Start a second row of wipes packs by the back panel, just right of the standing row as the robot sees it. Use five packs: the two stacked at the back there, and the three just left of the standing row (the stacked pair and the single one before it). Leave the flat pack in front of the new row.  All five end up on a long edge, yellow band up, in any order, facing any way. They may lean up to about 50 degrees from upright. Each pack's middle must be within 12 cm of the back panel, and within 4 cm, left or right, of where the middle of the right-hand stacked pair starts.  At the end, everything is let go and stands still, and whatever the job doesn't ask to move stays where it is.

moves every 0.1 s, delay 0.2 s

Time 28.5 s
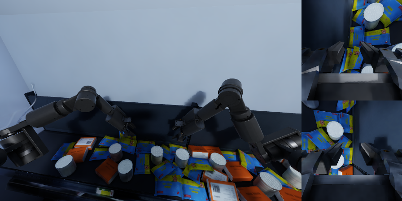C526 R533608361467585542512460591045e608586317 L475616373542586529498533406039e381569318 E500526

L505506500500497503500e522518502
L508508500500496504500e529523502
L511509499500496504500
L507505499499498502500
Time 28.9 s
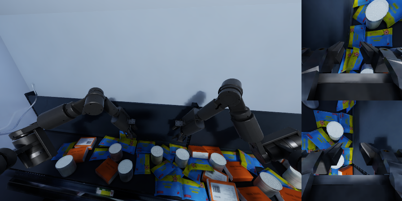C526 R533608361467585542512460591045e608586317 L478619373535588531501533406039e389572320 E500526

L505506501500498503500e520513499
L507509500500496504500e529517498
L509511499500495505500
L506506499500497503500
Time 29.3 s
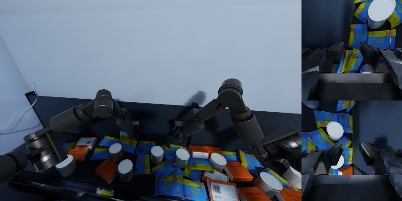C526 R533608361467585542512460591045e608586317 L481622373529590533504533406039e398576320 E500526

L504505501500498502500e520512496
L506509501500496504500e528515495
L508512499499495505500
L505507499500498503500
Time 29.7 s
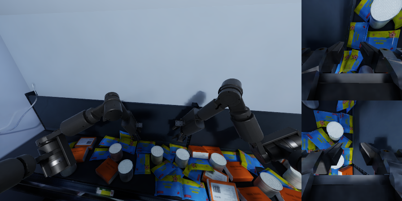C526 R533608361467585542512460591045e608586317 L484627373521592534508533406039e408581319 E500526

L504506500500498503500e516507496
L506510501500496504500e523508494
L507512500500496504500
L505506499500497502500
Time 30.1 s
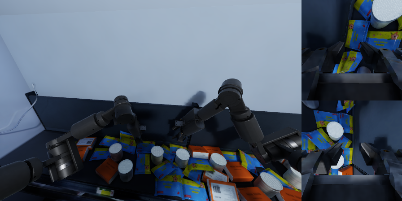C526 R533608361467585542512460591045e608586317 L486630373515593534510533406039e416583318 E500526

L503506500500497503500
L503509500500497504500
L504509500500497504500e518503494
L504508500500497503500e517504494
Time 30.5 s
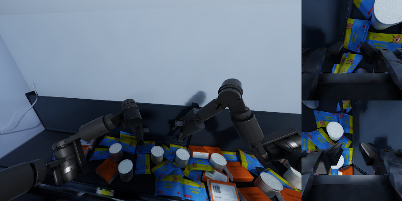C526 R533608361467585542512460591045e608586317 L488634373509593535513533407039e422583316 E500526

L503507500500497502500
L502507501500497502500
L502507500500498502500
L502506500500498502500
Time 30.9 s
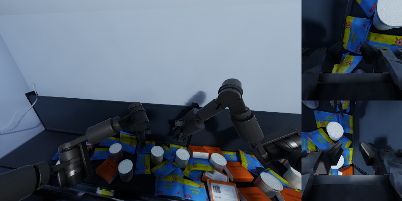C526 R533608361467585542512460591045e608586317 L489638374503594535516534407039e428584315 E500526

L502505500500498502500
L502504500
L501503500500499501500
L500503500e507503496
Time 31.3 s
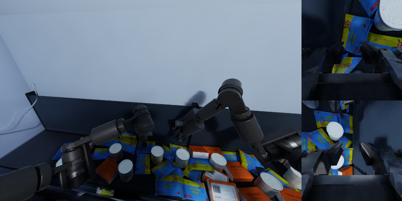C526 R533608361467585542512460591045e608586317 L490640374500594535517535408039e431584314 E500526

L501503500e506505496
L501504500
L500503500
L500503500
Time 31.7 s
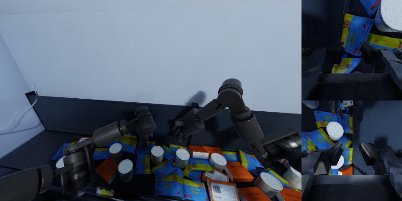C526 R533608361467585542512460591045e608586317 L490642374498594535518535408039e433585313 E500526

L501503500
L501503500
L500503500
L500503500
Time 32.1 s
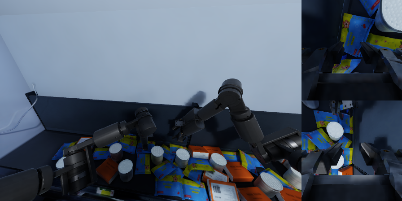C526 R533608361467585542512460591045e608586317 L491643374499594535518535408039e433586312 E500526

L500504500
L500504501
L500503501
L500500500
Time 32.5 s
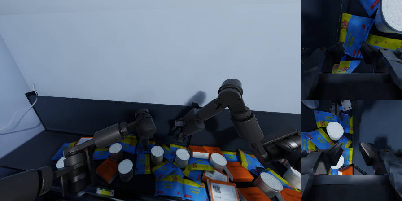C526 R533608361467585542512460591045e608586317 L491645374499594535518535408039e433586312 E500526

hold
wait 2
L500502499
L499504499
L498504499
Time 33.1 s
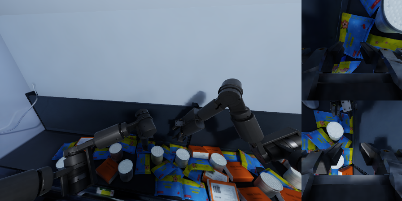C526 R533608361467585542512460591045e608586317 L491646374499594535518535408039e433587312 E500526

L498504498
L498505498
L498504499
L498504499500500500505
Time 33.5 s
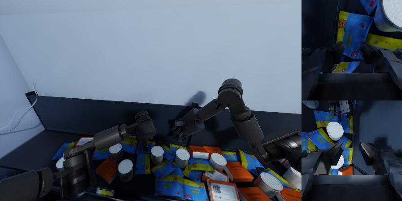C526 R533608361467585542512460591045e608586317 L491648373499594535517535408039e432589312 E500526

L498504498500500500505
L499505499
L499505500
L499502500
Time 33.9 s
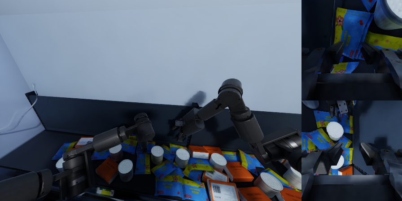C526 R533608361467585542512460591045e608586317 L490650372499594535517535408042e431590311 E500526

L500502500
L500503500e504504496
L500503500e504504496
L500501502
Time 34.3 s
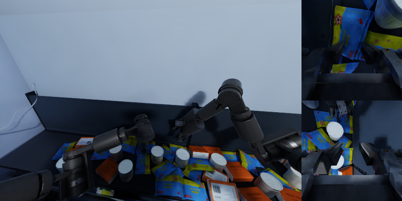C526 R533608361467585542512460591045e608586317 L489651372499594535517535408043e431591311 E500526

L501500503
L500500503
L500499503
L501499504
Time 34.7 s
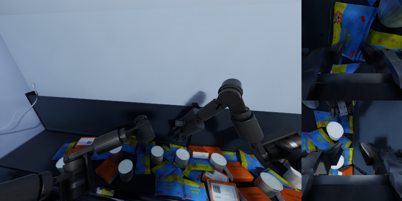C526 R533608361467585542512460591045e608586317 L489652373498594535518535408043e432592310 E500526

L501499504
L501499504
L500500504
L501499503
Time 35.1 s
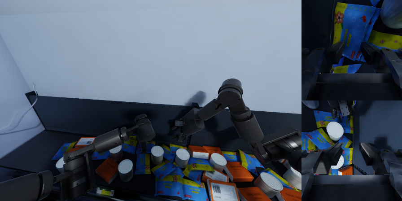C526 R533608361467585542512460591045e608586317 L489652375498594535517534408043e432591311 E500526

L501499502
hold
hold
hold
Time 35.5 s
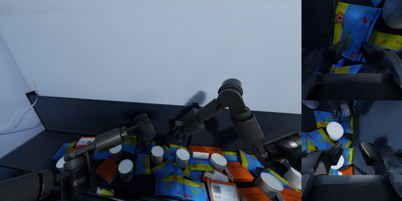C526 R533608361467585542512460591045e608586317 L489652375498594535517534408044e433590311 E500526

L500499502
L500499503
L501500503
L501500503
L501499503
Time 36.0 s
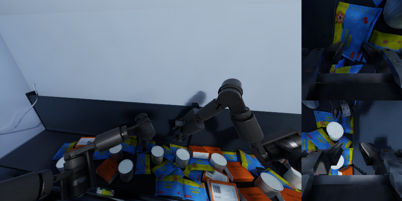C526 R533608361467585542512460591045e608586317 L489653376498594535517534408044e433590311 E500526

L501499504
L501496503503497495500
L501493501507495490500
L498495501508496487500
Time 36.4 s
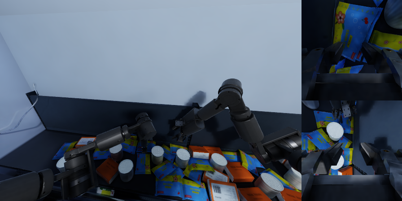C526 R533608361467585542512460591045e608586317 L490652376500594535519535408045e431592310 E500526

L497496501508497485500
L498497501508498484500
L498497501508498484500
L498497502509501485500
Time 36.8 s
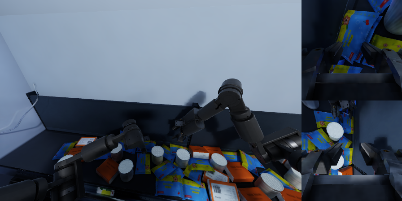C526 R533608361467585542512460591045e608586317 L490650377515588546529540413045e419604308 E500526

L499497503510505487500e471537473
L500497503509510491500e476528476
L501497502508513495500
L501496502508514498500
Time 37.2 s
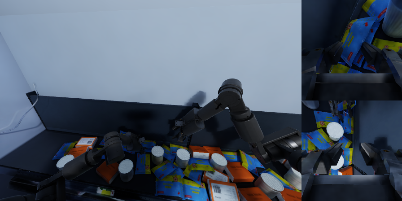C526 R533608361467585542512460591045e608586317 L490649377536575555532546417045e405618300 E500526

L501496502508515499500
L502496502508515500500e483504493
L501497501508515501500e486504493
L502498499508514500500
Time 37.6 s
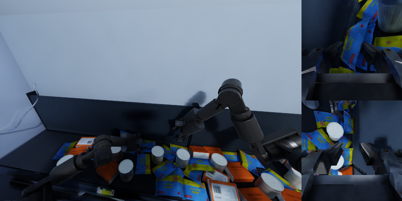C526 R533608361467585542512460591045e608586317 L492647378551567554515555418045e394620297 E500526

L501497499509514500500
L501497498511513500500
L501497498512511500500
L500499499507506500500e494504493
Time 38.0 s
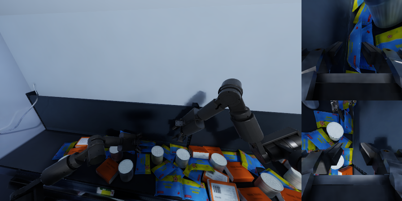C526 R533608361467585542512460591045e608586317 L493644379563558551496569428045e386621294 E500526

Le502504496
hold
hold
hold
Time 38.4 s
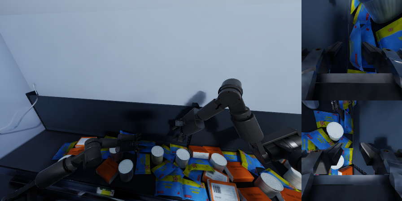C526 R533608361467585542512460591045e608586317 L492645378565555551491573432045e383622292 E500526

L500499502
L500499503
L501499503
L501499504
L500499502e506503498
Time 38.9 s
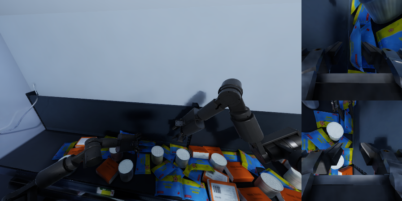C526 R533608361467585542512460591045e608586317 L492645379566555551491573432045e383622293 E500526

Le505504497
hold
hold
hold
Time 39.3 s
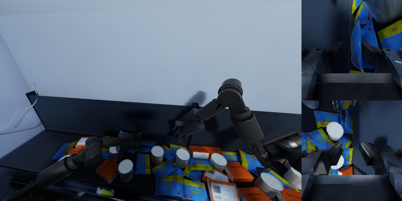C526 R533608361467585542512460591045e608586317 L492645380566555551491573432045e385622293 E500526

L500499501498497503500
L501499503496495506500
L501499504496495507500
L501498504496495506500
L500498503496495506500e525495508
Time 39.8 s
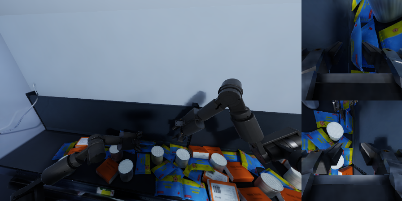C526 R533608361467585542512460591045e608586317 L492645380559562552491569428045e390620296 E500526

L501498503496495507500e528495507
L502499502496495507500
L500499503496494506500
L501498502496497504495
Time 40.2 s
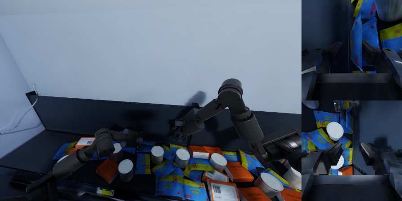C526 R533608361467585542512460591045e608586317 L492645382548571552490563423045e400617300 E500526

L501498501496499502495
L501498501496499501492
L501498502497500502492
L500498502496500502492
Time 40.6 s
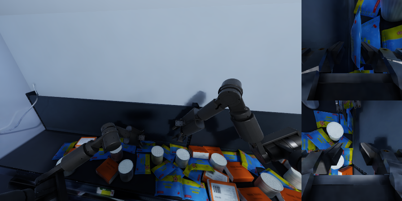C526 R533608361467585542512460591045e608586317 L492644383543575550490559420039e405613304 E500526

L500499501496499501492
L501498501497499501492
L501498501496500502492
L500497500498500501492
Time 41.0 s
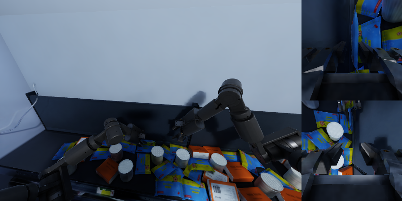C526 R533608361467585542512460591045e608586317 L492644383540579546489554416022e407609307 E500526

L500495498500500500492
L500495498500500500492
L501495498500500500495
L501492496500500500495
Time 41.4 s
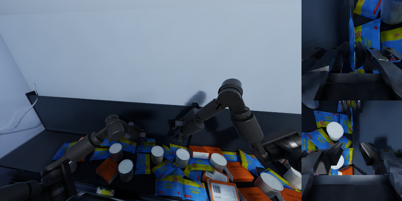C526 R533608361467585542512460591045e608586317 L492643383539581544489551415013e409607308 E500526

L500487496500500500495e497492505
L500491497500500500495e496492505
L501491496500500500495
L500488495499500500495
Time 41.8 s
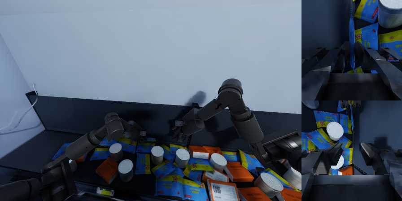C526 R533608361467585542512460591045e608586317 L493639382540581544489552415008e409605309 E500526

L501491497500500500495
L501497499500500500506
hold
hold
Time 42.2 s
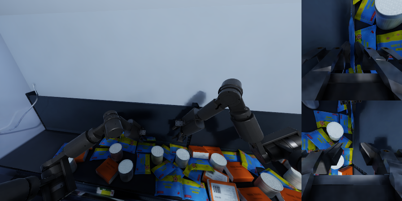C526 R533608361467585542512460591045e608586317 L493636380539581544489551415007e408603310 E500526

hold
hold
R497495500 L500494499
R494490500 L500488498
R493488501 L500486498
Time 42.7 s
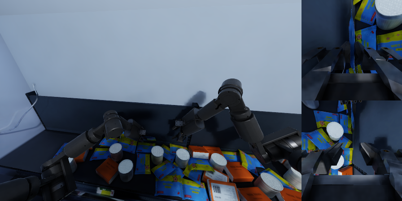C526 R533608361467585542512460591045e607586317 L492636380539581544489551415007e408603311 E500526

R495491501 L500489498
R495492500 L499490498
R493490499 L499488497
R492488499 L500486497
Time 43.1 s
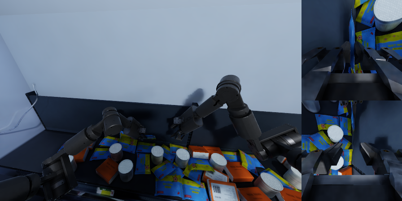C526 R531605361467585542512460591045e605583318 L492631380539581544489551415007e409600312 E500526

R495492500 L499490498e495491504
R493493499 L499492498498499497500e492492504
R491491498 L499490497496499495500
R490489498e493487503 L499489497495499495500
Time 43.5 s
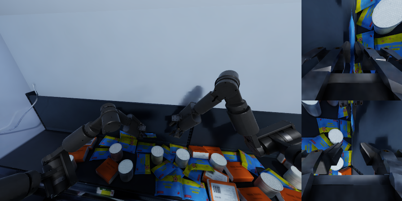C526 R528601361467585542512460591045e602580319 L493626378540581543489551415007e409598313 E500526

R494493499 L500493498496499497500
R494494499497501506500 L500492497493498493500
R491493498494504512500 L499488496489497488500e487496502
R490493497493505514500 L498487495487497487500e485495502
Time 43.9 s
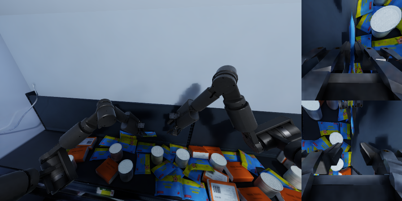C527 R525597360466585541513461591045e600577320 L493622377545580538494546411007e406596314 E500526

R490495497493505515500 L498487494487497487500
R491495497493506515500 L498487494487497487500
R491495496493505515500 L497487495487497487500
R490495496493505515500 L497487495487496487500
